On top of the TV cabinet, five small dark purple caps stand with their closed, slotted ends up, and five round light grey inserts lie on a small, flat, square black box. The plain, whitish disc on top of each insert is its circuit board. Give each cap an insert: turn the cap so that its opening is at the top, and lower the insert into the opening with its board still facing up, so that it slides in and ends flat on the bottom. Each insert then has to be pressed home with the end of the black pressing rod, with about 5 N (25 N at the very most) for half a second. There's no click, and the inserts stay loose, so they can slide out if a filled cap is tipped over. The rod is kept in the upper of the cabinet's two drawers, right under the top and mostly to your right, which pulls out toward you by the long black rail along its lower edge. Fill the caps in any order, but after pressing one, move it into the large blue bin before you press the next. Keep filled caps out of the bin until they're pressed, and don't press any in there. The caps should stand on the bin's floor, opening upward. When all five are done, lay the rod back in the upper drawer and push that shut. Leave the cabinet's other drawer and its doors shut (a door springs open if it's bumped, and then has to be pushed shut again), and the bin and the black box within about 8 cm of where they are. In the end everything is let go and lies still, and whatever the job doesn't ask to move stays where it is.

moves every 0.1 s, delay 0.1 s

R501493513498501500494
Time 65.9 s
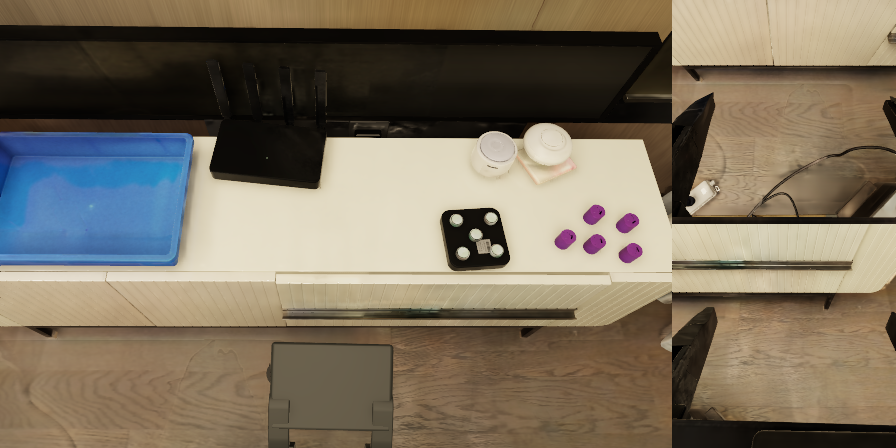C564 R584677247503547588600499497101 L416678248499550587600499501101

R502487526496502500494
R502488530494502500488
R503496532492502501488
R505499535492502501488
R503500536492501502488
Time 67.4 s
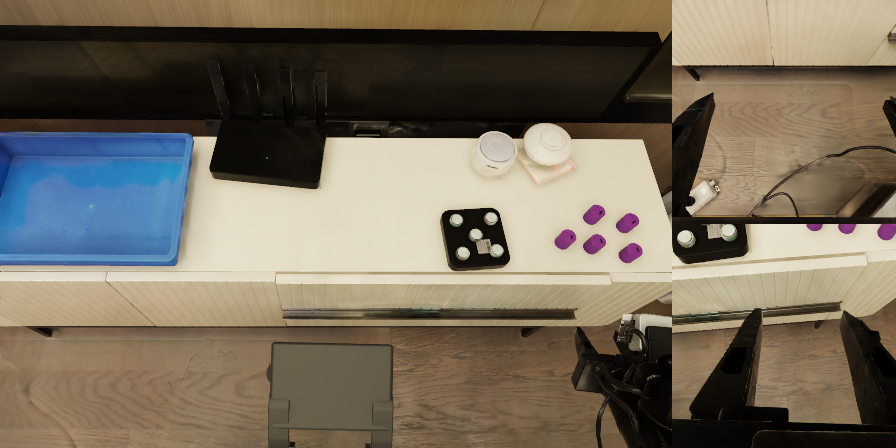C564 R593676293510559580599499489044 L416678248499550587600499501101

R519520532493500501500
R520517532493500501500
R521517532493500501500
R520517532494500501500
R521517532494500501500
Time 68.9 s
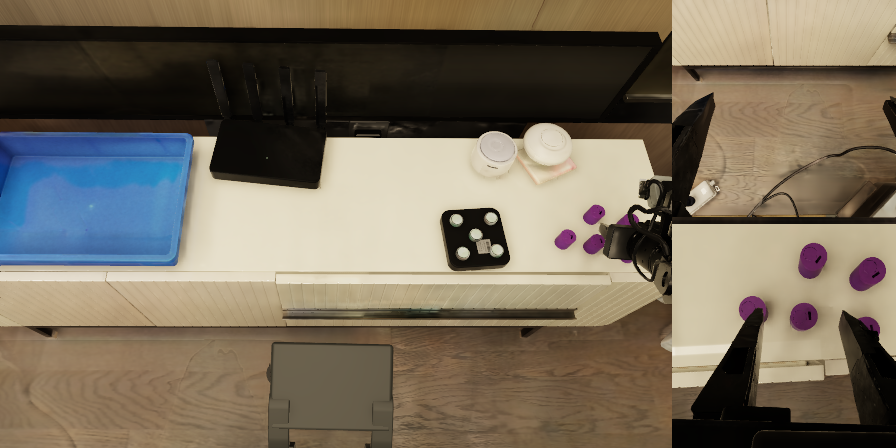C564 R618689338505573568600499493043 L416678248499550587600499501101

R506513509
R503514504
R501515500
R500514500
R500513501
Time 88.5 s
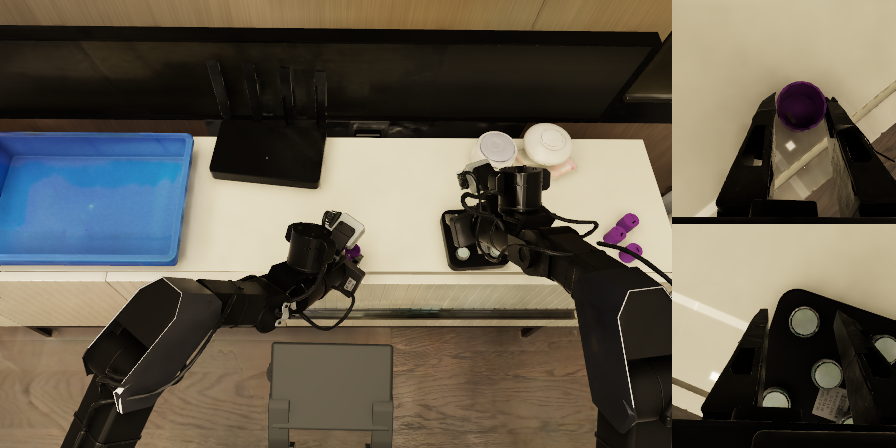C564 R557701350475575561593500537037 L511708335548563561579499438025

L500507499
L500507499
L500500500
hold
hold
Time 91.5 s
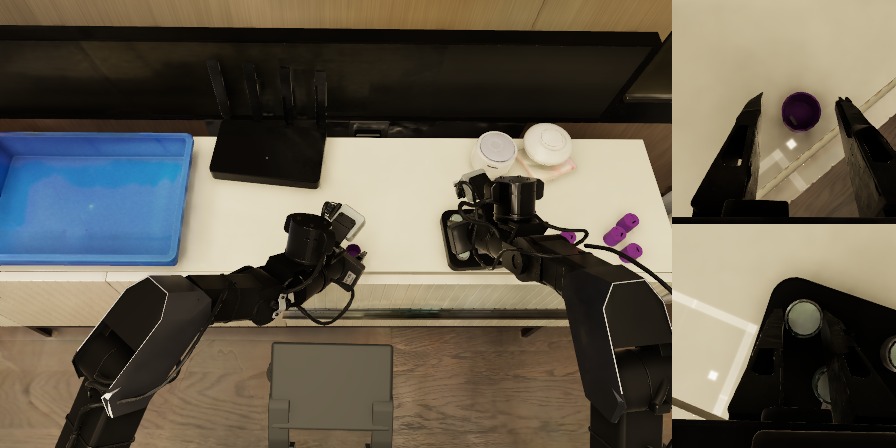C564 R558709350476576561593500537020 L510702335548564560578500438041

L502490499
L502493499
L502495499
L502498498
L502498498
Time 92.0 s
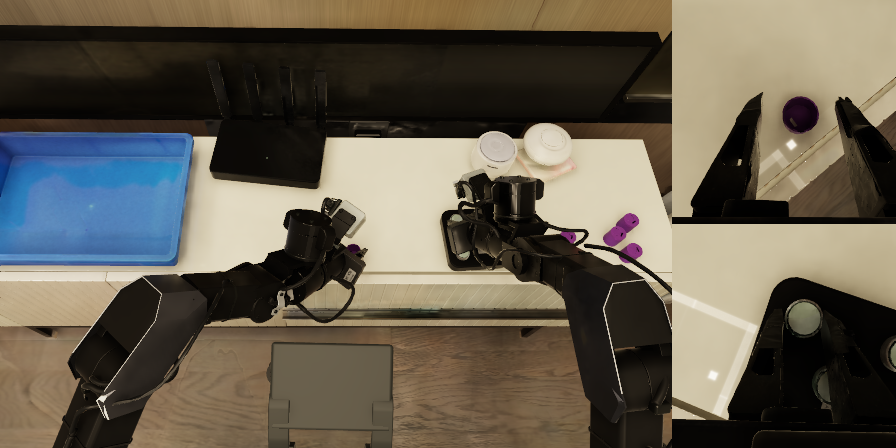C564 R558709350476576561593500537020 L510699335548563561578500438041

L502498499
L502498499
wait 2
R499485499 L495497499500497494500
R498470499 L490493498499495488500
R498463501 L487493498499495488500
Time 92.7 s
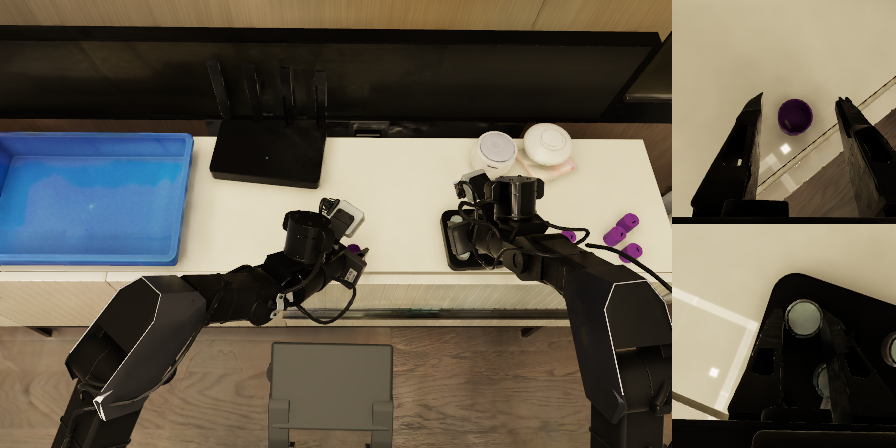C564 R558708349476577559593500538020 L510697335551561561580494440041

R484465499503499500500 L483493500499493488500
R472475492 L483493499498493486500
R471485491501498501500 L487495499498495489500
R470493488500497502500 L487496500499496490500
R468497487 L488495499498496489500
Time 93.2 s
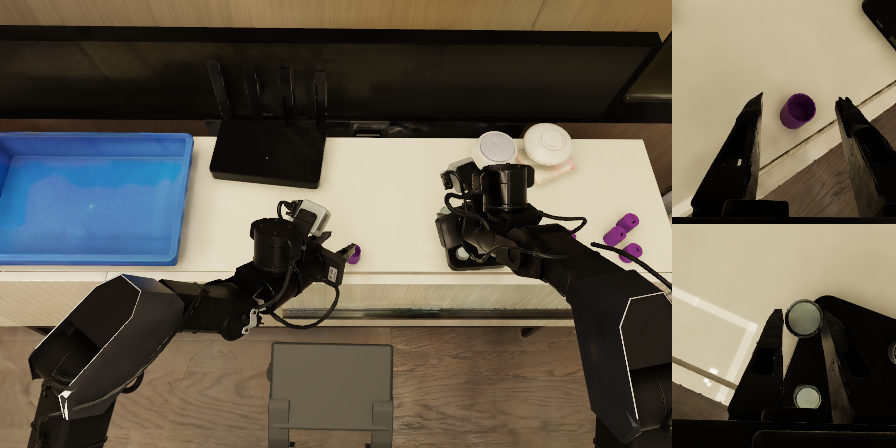C564 R550696347475576560592498540020 L505693334557551565582475448041

R464498485 L485495499498495489500
R461497485500498501500 L485493500498496488500
R461497485501497501500 L486493499498496487500
R461497486501497501500 L485494500498496488500
R461499485 L486494499498496488500
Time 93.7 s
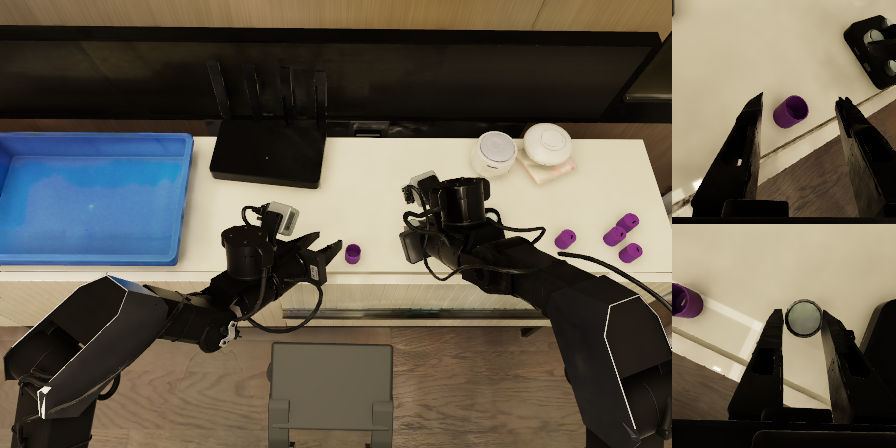C564 R535696340474576559591498542020 L499690333563540567577455455041

R461499485500498502500 L485494500497496488500
R461500485 L486494499497497488500
R462505485 L484493499497497486500
R462507485500498501500 L483492499497497484500
R471507489 L486495500498497490500
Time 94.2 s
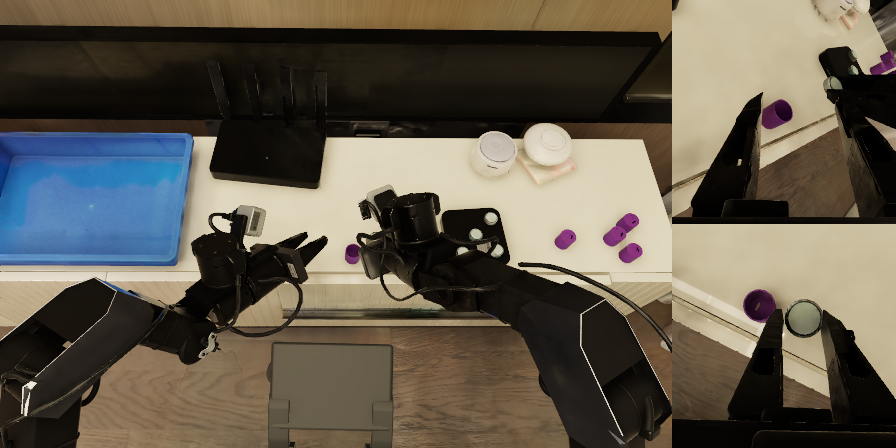C564 R518696334473576559590499543020 L494686332568528568565434463041

R484514494 L485494499497498489500
R493520499 L484491498496498484500
R498518500 L485495501498498489500
R500514499 L487496500497499491500
R500507500 L488494499496499489500
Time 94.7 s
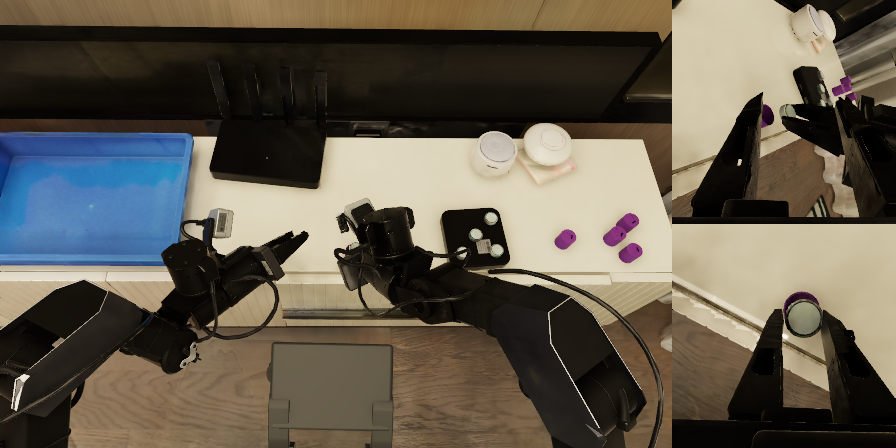C564 R512701332471576559589499545020 L488683331571517569550419469041

R500504501 L487494499497499489500
R500502500 L491497500499499494500
R500502500 L492499500499500495500
L493498499498500494500
L491498500498499494500
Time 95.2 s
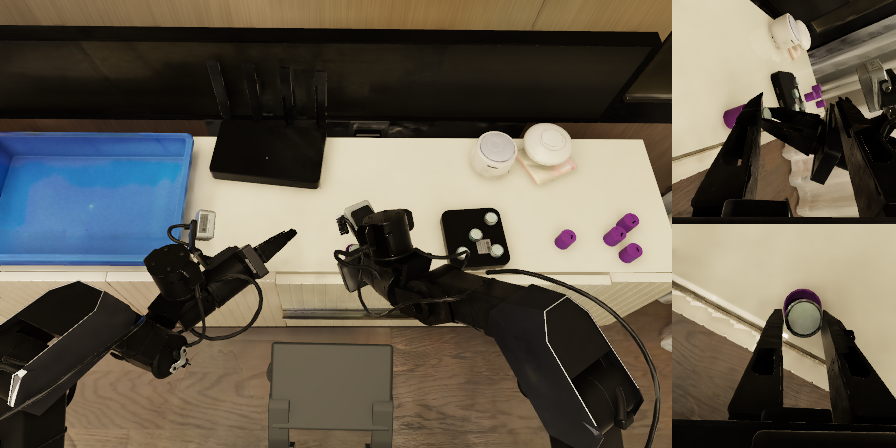C564 R512702332471576559589499545020 L484680330573509568537411473041

L492498500498500493500
L491497500498500493500
L493500500499500496500
L496501500
L498502500
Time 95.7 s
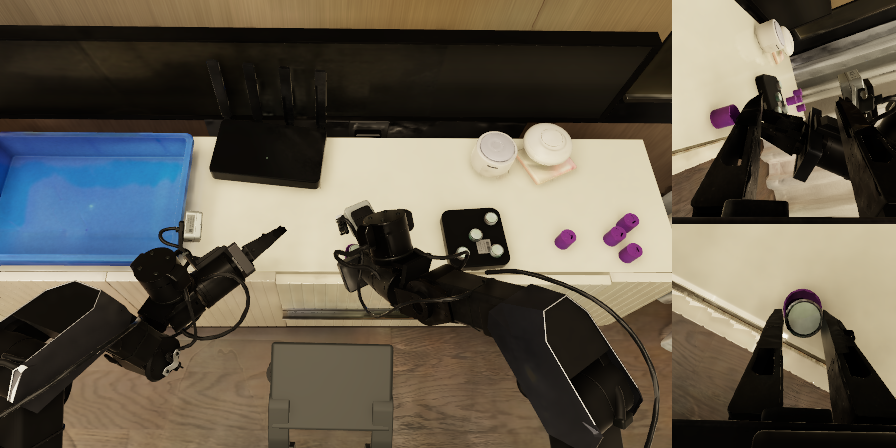C564 R512703332471576559589499545020 L481678330574504568528407476041

L498502500
L499502500
L499502500
hold
hold
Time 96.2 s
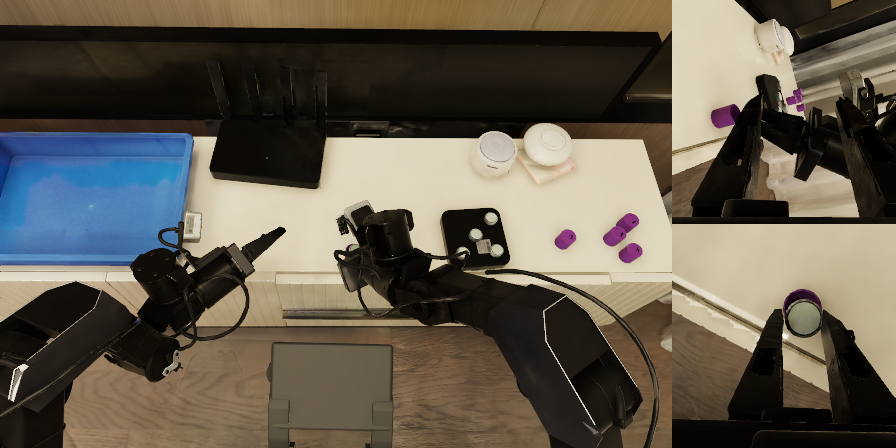C564 R512703332471576559589500545020 L481679330574504568528407476041

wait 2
R499503501
R499504503
R498507504
R498506504
R499507502
R500508500
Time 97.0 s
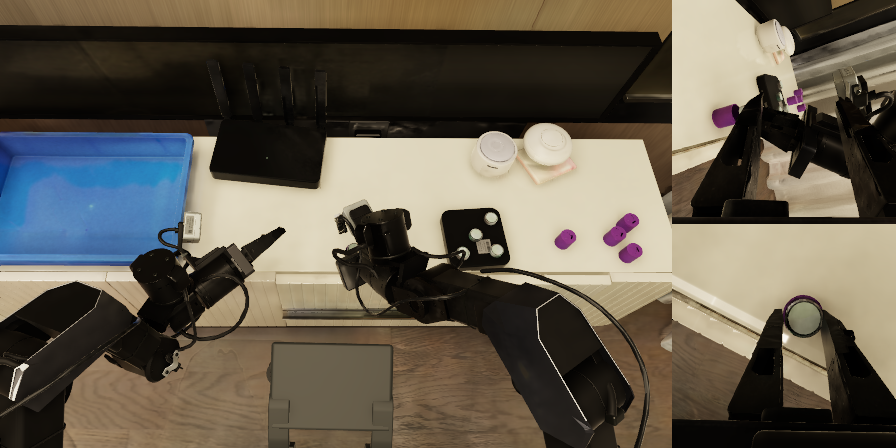C564 R512705333471575559590500544020 L481679330573504568528407476041

R500507500
R500507500
R500505499
R500503499
R500501499
